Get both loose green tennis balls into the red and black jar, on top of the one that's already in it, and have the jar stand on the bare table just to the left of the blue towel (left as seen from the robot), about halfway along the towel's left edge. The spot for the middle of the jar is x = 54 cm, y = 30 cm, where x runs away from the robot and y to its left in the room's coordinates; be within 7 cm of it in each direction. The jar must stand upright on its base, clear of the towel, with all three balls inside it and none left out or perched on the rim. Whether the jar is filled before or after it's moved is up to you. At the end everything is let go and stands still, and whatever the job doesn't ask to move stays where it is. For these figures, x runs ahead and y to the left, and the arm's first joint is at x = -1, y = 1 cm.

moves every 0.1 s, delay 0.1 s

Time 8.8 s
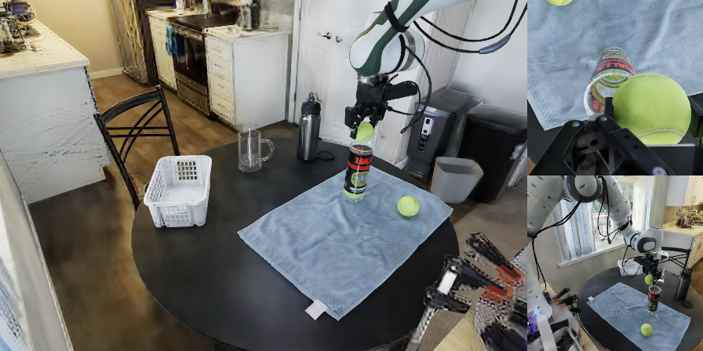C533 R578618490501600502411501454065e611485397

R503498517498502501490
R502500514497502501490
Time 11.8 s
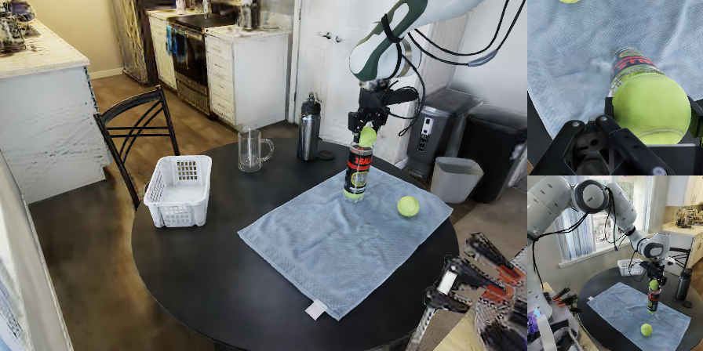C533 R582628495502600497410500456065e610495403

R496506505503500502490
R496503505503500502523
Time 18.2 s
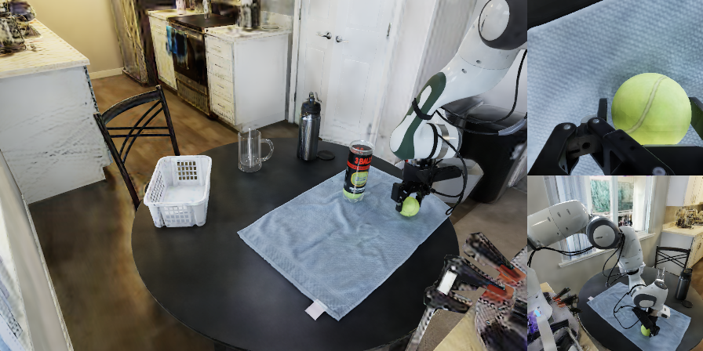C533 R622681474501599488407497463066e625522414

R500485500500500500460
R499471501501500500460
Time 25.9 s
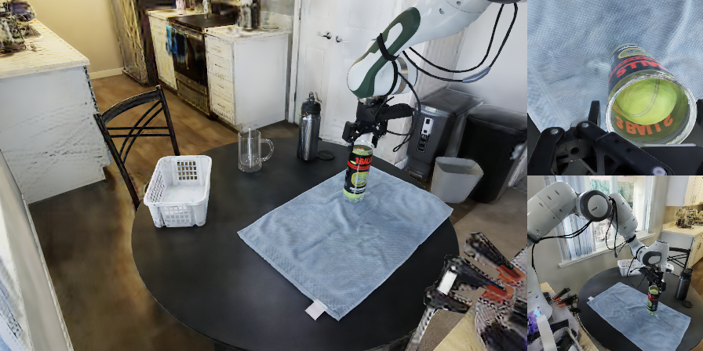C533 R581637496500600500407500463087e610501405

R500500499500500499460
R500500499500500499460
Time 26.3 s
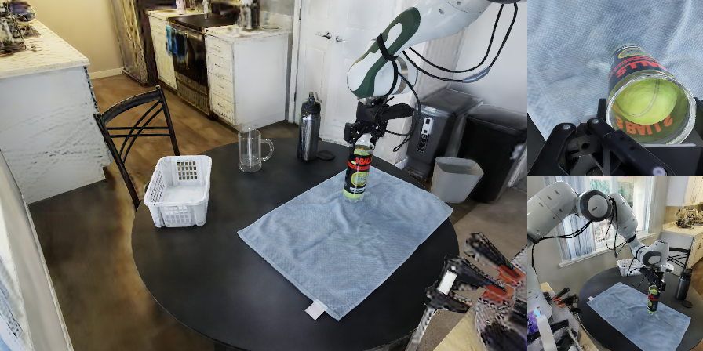C533 R581637496500600500407500463076e610501405

R486468482500499499490
R476458469500498499490
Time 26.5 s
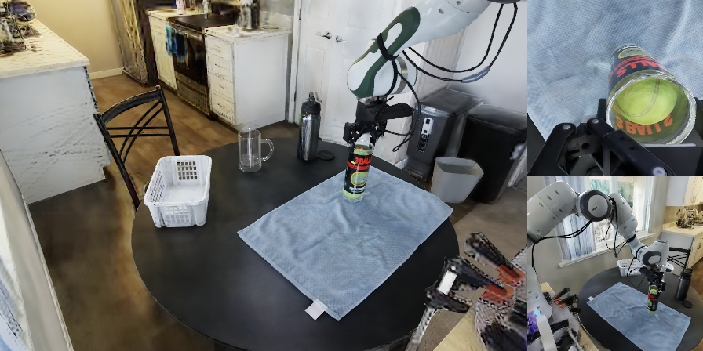C533 R580636496499600500407500462076e609500404

R470460458499496499490
R469465451499495499490
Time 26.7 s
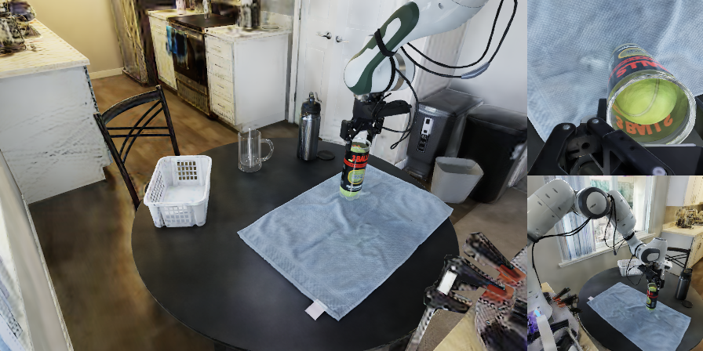C533 R575632493499600501409499460076e607496402

R472473449499495499490
R482480458500496499490
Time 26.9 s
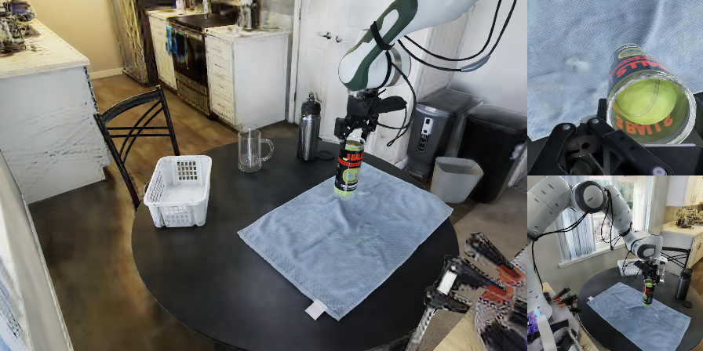C533 R569629486499600500410499456076e605492399

R484485460500496499490
R484487461501495499490
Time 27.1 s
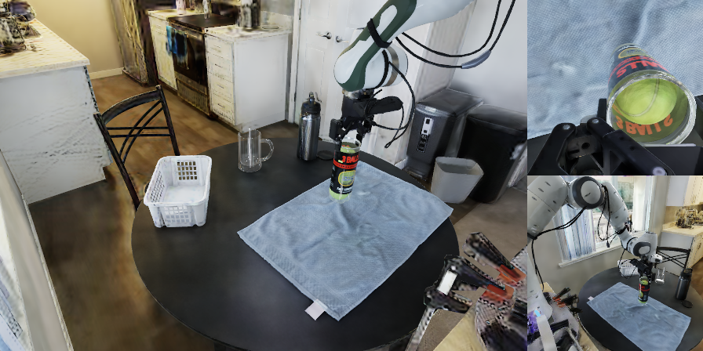C533 R565628481499600499412498453076e604490397

R480488458501493498490
R484488464501494498490
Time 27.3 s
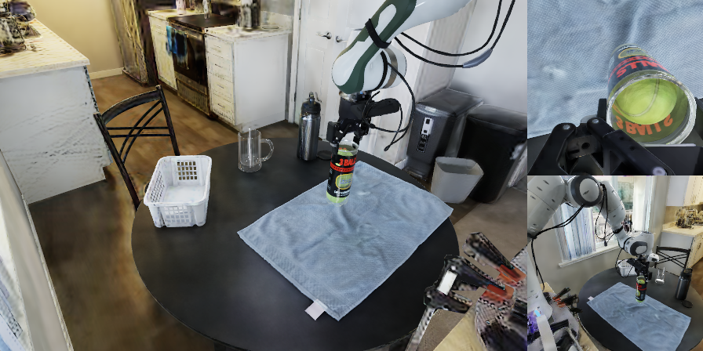C533 R562628477498600499413498451076e603488395

R482487463501493498490
R481486463501492498490
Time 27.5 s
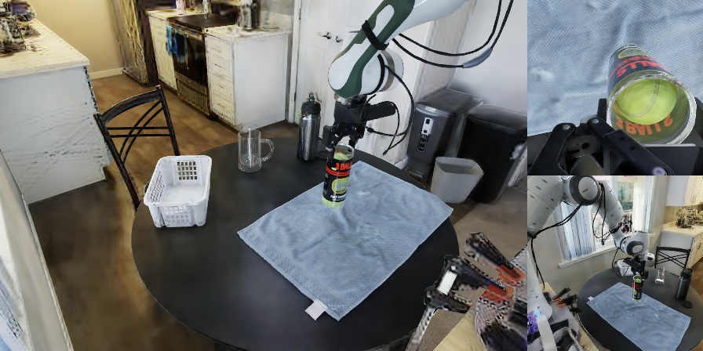C533 R558629472499600499415498448076e601487394

R479486461501491498490
R484486467501493498490
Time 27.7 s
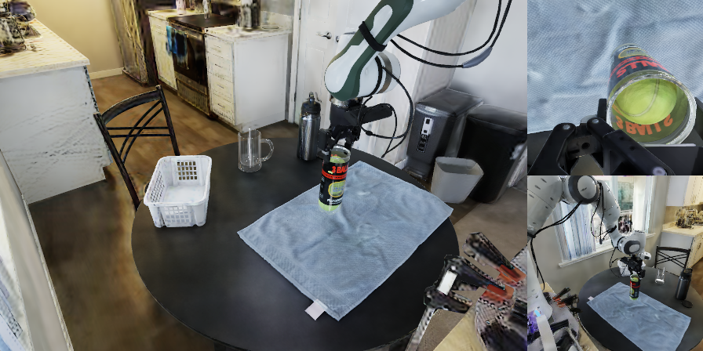C533 R554628467499600498417498444076e600486392

R483487466502492499490
R482487465502491499490
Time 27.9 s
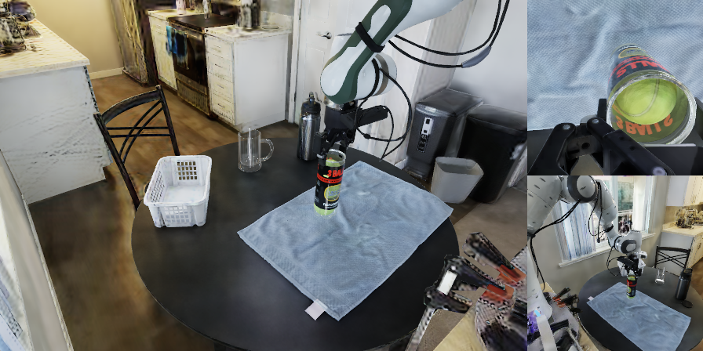C533 R549628461499600498421498439076e598485390

R479487462502490499490
R484487467501492498490
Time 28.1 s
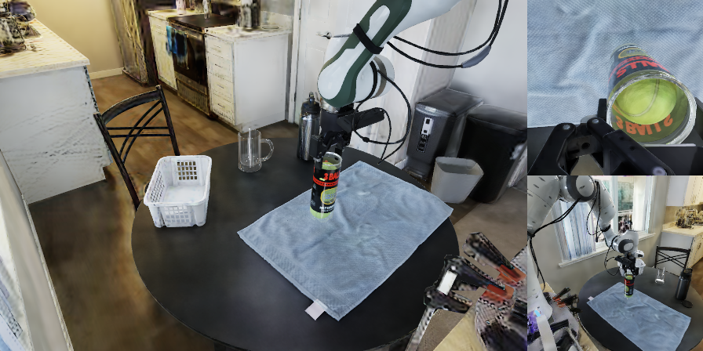C533 R546628458499600499423498436076e597484388

R482487467502491498490
R481487466502490499490
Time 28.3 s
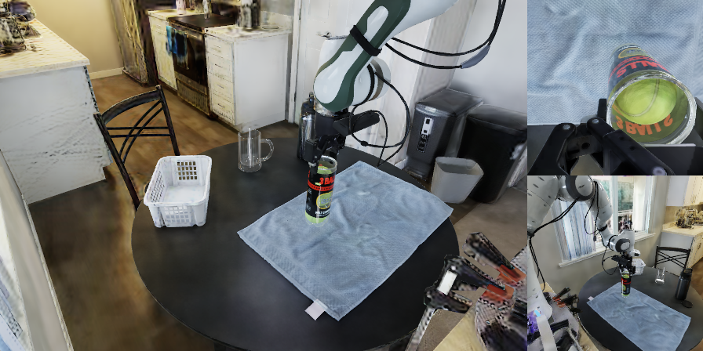C533 R541628452499600498427498432076e596483386

R479487463502489499490
R484488469502491499490
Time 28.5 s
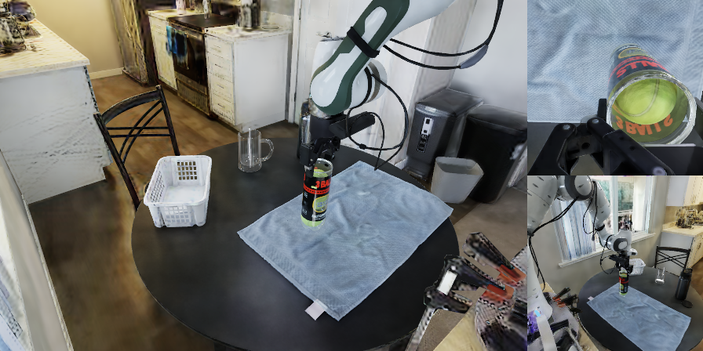C533 R537628447499600498431498428076e594482384

R483487468502491499490
R482487468502491499490
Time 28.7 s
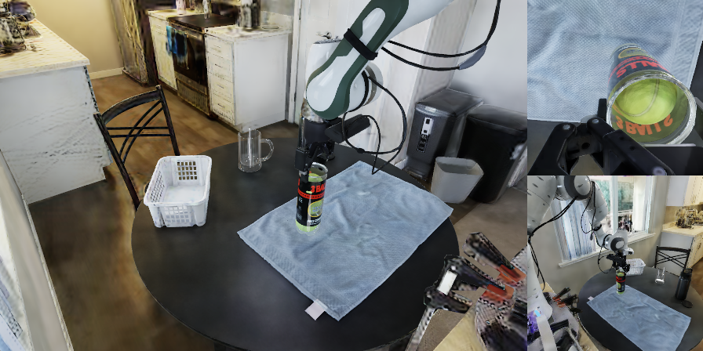C533 R533628442499600498434498425076e593482383

R479487465502490499490
R483488470502491499490
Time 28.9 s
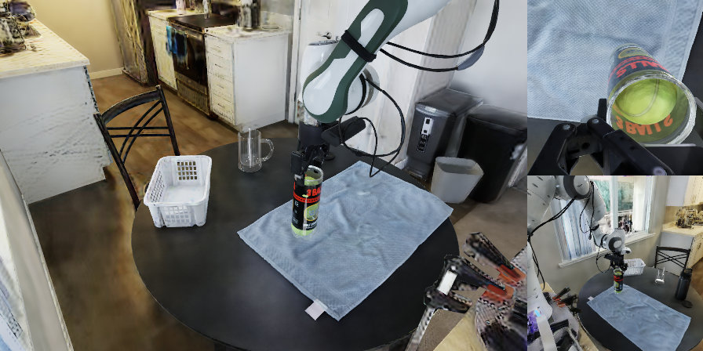C533 R529628437499600498438498421076e591482381

R482488469502491499490
R481488468502491499490
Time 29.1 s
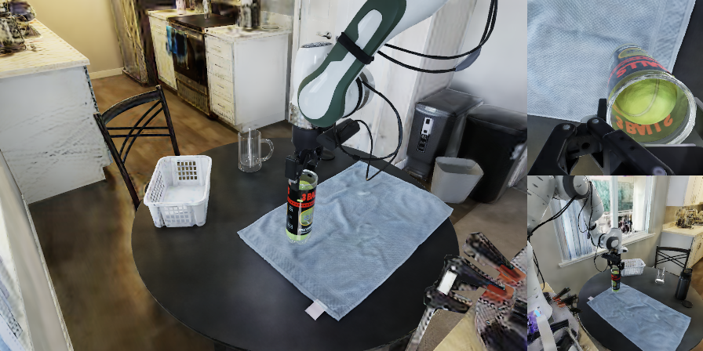C533 R526628434499600498441498419076e590481380

R479488465502490499490
R483488471502492499490
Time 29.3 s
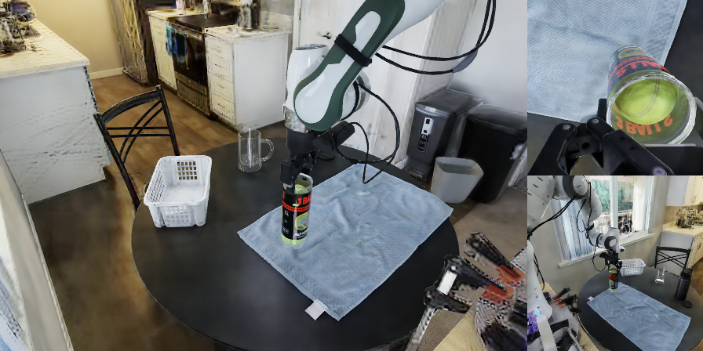C533 R521628428499600498446498416076e588481378

R482488470502492499490
R481488470502493499490
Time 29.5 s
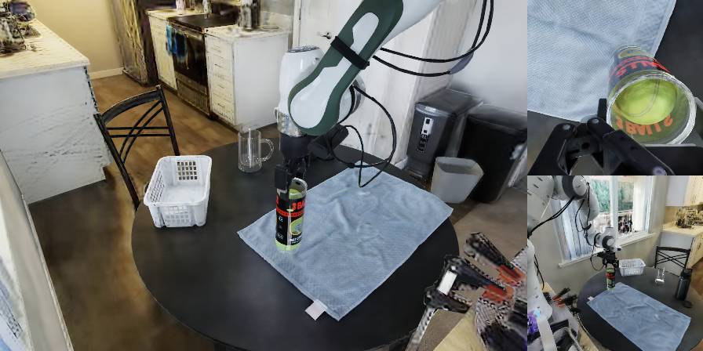C533 R518628423499600498451498413076e587481376

R478488467502492499490
R482488473502494499490
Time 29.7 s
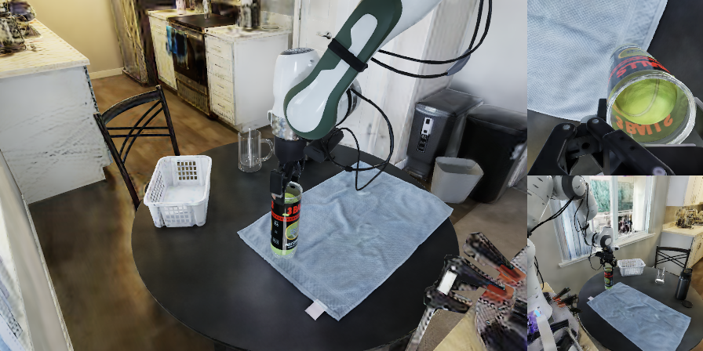C533 R515628419499600498454498411076e586481375

R480490473502494499490
R478491473503495499490
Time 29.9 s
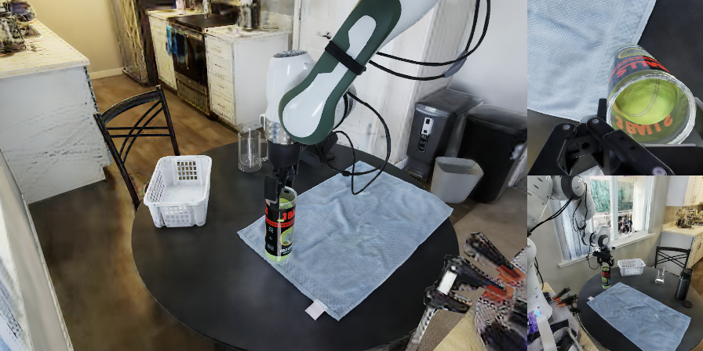C533 R511628413499600498458497409076e584481373

R474492470503494499490
R477493476502496499490
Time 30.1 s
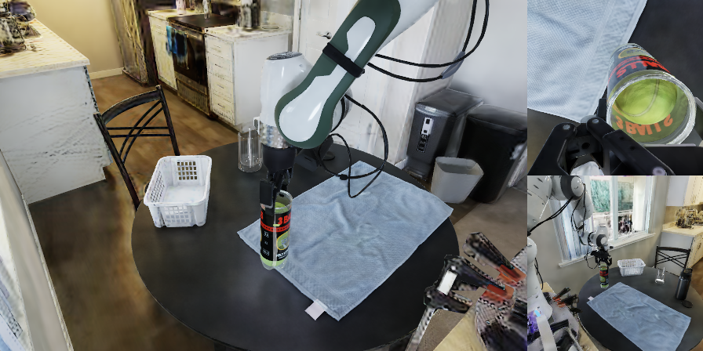C533 R507628408499600498462498408076e583481371

R477501477502497498490
R480508481
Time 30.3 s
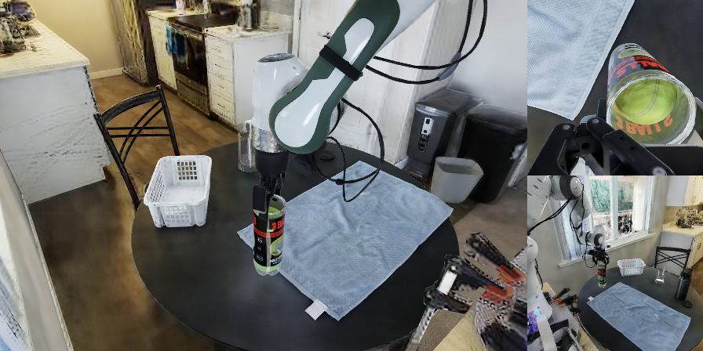C533 R503627403498600498464498407076e581482369

R482513484
R484514486
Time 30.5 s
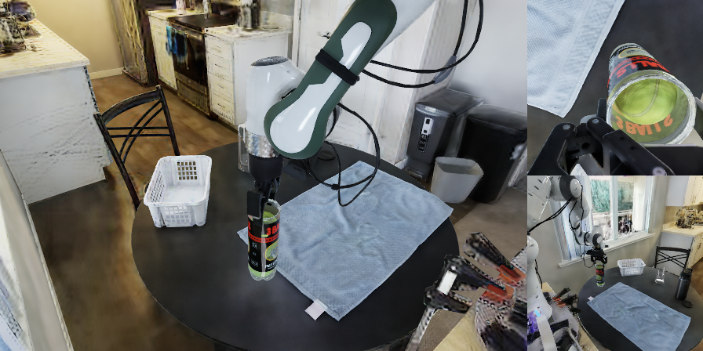C533 R501629400499600498465498406076e580483368

R488509492
R491508498
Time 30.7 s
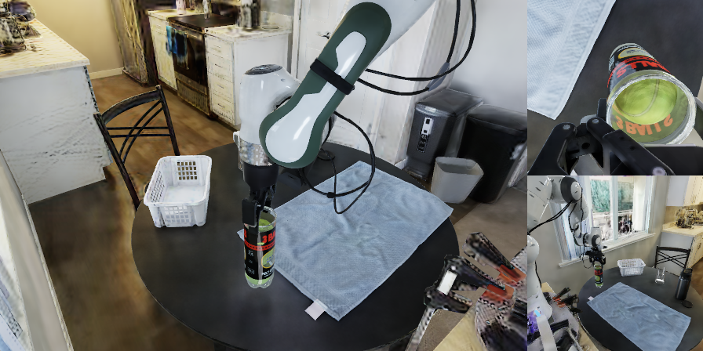C533 R499632397499600498465498406076e578485368

R494508502
R496508504
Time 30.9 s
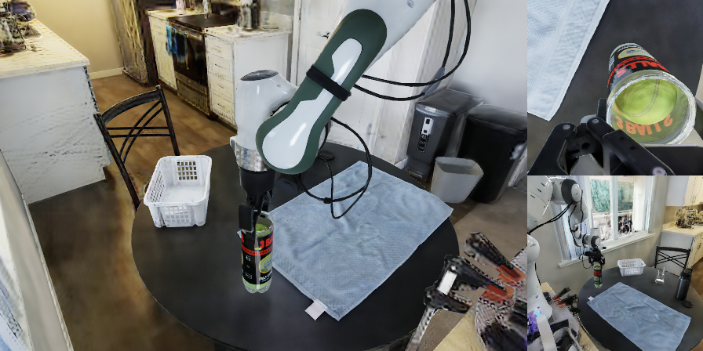C533 R498634396499600498465497406076e577487367

R497508504
R496507504
